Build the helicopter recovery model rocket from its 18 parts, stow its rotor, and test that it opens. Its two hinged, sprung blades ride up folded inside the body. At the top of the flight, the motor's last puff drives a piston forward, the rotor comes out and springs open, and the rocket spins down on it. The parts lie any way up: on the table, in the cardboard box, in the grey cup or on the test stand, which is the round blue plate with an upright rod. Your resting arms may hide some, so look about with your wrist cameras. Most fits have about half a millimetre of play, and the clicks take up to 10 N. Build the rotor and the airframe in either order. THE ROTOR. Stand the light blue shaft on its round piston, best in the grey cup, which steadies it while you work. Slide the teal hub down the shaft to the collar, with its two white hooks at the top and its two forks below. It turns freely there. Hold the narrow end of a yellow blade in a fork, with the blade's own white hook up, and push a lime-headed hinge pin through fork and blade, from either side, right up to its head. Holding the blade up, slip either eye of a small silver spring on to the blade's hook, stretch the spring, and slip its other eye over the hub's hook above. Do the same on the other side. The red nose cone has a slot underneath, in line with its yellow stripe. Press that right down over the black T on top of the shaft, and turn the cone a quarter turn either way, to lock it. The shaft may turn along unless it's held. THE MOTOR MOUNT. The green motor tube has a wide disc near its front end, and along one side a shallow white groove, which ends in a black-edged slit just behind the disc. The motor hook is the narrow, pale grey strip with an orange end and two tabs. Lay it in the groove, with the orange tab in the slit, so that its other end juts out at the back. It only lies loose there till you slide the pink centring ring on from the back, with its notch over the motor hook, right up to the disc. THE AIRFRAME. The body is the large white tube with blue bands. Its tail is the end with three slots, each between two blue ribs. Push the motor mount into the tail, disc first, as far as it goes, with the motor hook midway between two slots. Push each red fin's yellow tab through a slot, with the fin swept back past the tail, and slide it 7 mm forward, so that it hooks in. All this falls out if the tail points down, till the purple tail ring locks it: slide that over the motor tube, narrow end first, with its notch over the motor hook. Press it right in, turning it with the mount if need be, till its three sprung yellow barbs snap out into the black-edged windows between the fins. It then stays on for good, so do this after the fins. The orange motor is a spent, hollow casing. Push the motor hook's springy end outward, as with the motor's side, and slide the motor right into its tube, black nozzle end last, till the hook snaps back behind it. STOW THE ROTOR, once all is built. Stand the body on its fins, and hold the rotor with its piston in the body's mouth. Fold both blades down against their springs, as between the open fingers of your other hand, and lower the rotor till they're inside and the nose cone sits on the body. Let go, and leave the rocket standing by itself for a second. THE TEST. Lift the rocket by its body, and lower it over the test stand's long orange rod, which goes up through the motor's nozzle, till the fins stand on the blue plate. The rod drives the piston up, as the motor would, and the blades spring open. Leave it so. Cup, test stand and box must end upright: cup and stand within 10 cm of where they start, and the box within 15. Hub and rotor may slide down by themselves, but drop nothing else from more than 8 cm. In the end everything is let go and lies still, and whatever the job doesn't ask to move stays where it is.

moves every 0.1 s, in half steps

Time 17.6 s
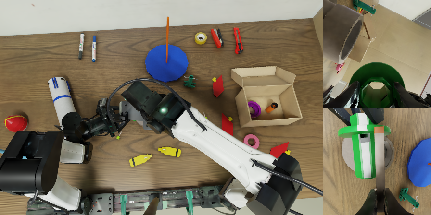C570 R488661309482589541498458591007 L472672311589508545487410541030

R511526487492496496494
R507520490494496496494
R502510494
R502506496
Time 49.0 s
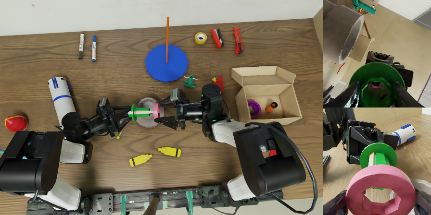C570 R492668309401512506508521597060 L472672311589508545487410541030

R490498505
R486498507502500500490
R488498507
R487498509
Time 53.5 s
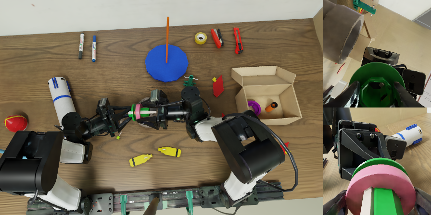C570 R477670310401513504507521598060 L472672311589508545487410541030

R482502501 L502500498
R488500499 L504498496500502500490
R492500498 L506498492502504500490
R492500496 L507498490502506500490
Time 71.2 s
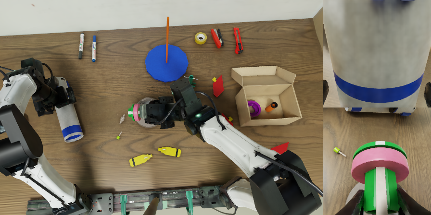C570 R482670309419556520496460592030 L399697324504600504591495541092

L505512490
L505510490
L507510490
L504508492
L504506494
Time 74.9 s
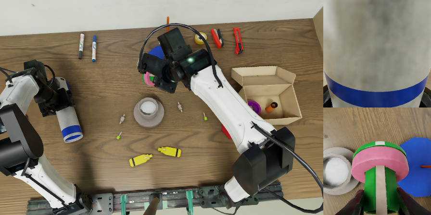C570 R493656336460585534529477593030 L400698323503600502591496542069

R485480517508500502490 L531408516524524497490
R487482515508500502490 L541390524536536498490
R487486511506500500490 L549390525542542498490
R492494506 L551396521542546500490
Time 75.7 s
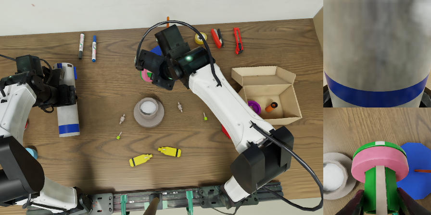C570 R491653338459584537529473592030 L410679325507596526599490511069

L532434510528526501490
L527434511526524501490
L523438511524522501490
L517448511520516501490
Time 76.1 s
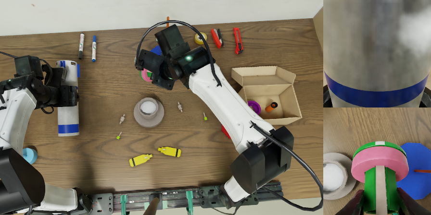C570 R491653338459583537529473592030 L413675325509594532600490502069

L519454511520516501490
L522454509520518501490
L524450507522520503490
L524448507524520503490
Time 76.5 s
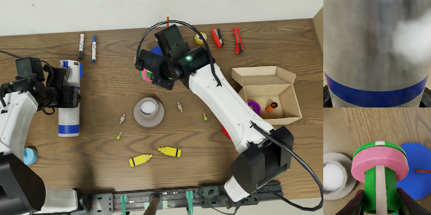C570 R491653338459583537529473592030 L415674325509593535600492496069

L522450509522518503490
L516454509518514501490
L511460511514510499490
L509460511514508499490
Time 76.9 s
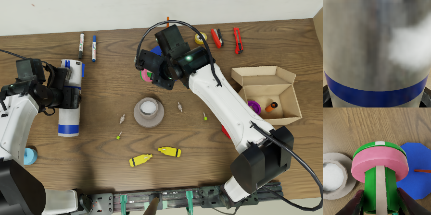C570 R491653338459584537529473592030 L416673325510592537599493491069

L509460511514506499490
L509460511514506499490
L507464510512506499490
L506474508508504500490
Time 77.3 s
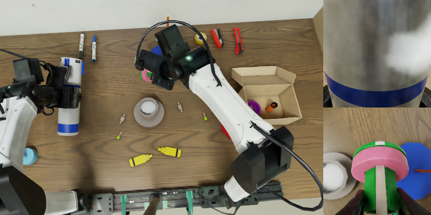C570 R491653338459584537529474592030 L417670325511591540599493489069

L502484508
L500488508
L498488508
L498488508
L500490506
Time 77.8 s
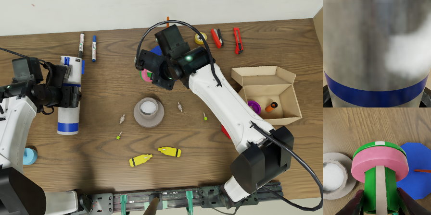C570 R491653338459584537529474592030 L417669326511590542599493488069

L500494504
hold
hold
hold
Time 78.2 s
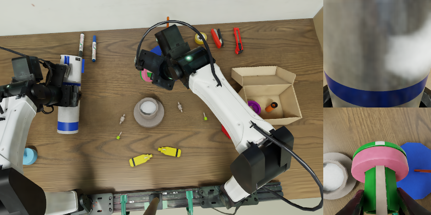C570 R491653338459584537529474592030 L417668326511590542599493488069

R500502498 L514480497510512503490
R500504498 L528462493522524505490
R500504498 L541448490530534508490
R500504498 L549456481530538510490
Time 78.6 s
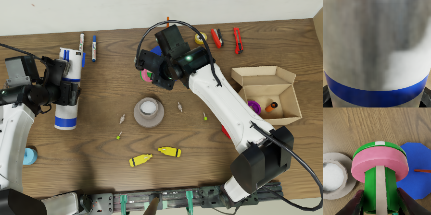C570 R491653338459584537529474592030 L421658327512583555597501477069

R500504498 L551484483524540509490
R500504498 L549502491521540511490
R502504498 L541532516519540511490
R502504498 L538556536515540511490
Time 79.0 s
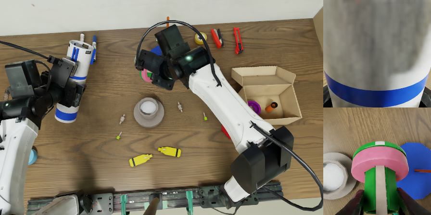C570 R491653338459584537529473592030 L427651330519571568591514460069

R502504498 L535572550513538511490
R502504496 L535588556511538511490
R502504496 L526590535502528508490
R502504496 L528592534503528510490
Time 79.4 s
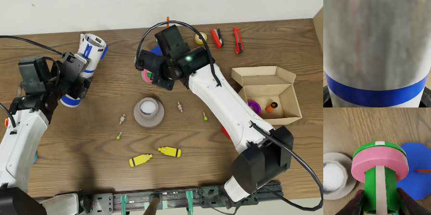C570 R491654338459584537529474592030 L431655342526562574581528449069

L532586542511530511490
L529582530506524508490
L531596522503526510490
L535594528511528513490
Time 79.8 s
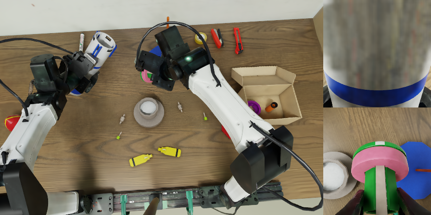C570 R491654338460584537529474592030 L435659351531552579572541444069

L542598532517532515490
L545610522515534517490
L547612512515532519490
L548608506517532519490
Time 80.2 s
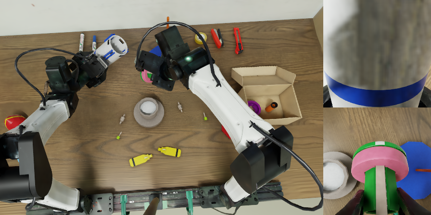C570 R491654338460584537529474592030 L442666360540539583558560445069

L548606498517532519490
L547604490515530519490
L533596482505522514490
L529588475503518512490
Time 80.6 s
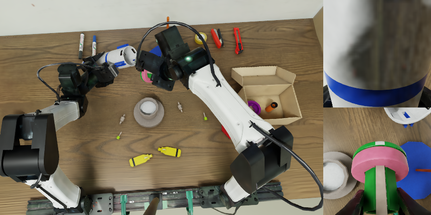C570 R491654338460584537529474592030 L448672363548529583545573449069

L525580475505516512490
L525578475505514510490
L523582473499514510490
L517572473496510508490
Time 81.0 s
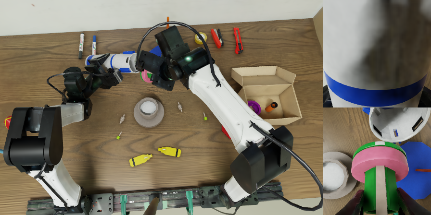C570 R491654338460584537529474592030 L452675363552523582537581454069

R500496500 L511556473496508506490
R500496502 L509544474498506504490
R500494502 L509544474500506504490
R500494502 L509548476496504504490
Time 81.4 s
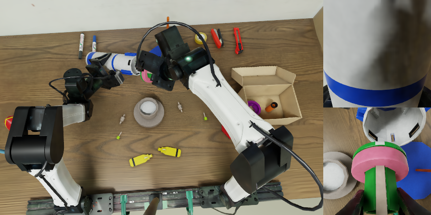C570 R491654338460584537529474592030 L453672362554518582533585460069

R500494502 L505558476490504501490
R500494502 L503562476486502501490
R500494502 L501562478484500499490
R500494502 L499562478484500499490
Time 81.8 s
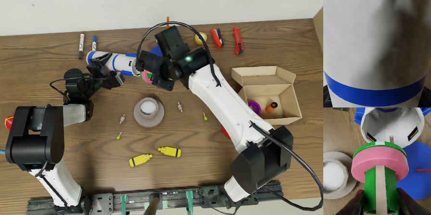C570 R491654338460584537529474592030 L454672362555517582532586461069

R500494502 L499562478484500499490
R500494502 L499562478484500499490
R500494502 L499552482486500499490
R500494502 L501528490492500500490
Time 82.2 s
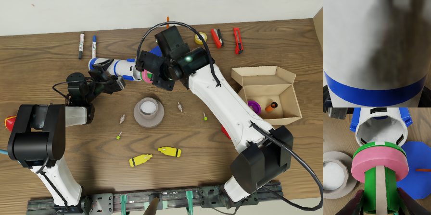C570 R491654338460584536529474592030 L454679359555522581532583455069

R498494504 L500506496
R498494504
R498496504
hold
